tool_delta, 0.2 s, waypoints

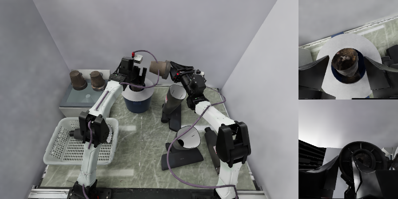R 132 494 633, -37 -21 90, -23 96 14, 31. L -64 626 675, 29 51 81, 94 0 -33, 87. Camera 867, 2 78 63, 100 -2 0

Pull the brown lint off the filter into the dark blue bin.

R500500500500500500469 L495501505499498500499
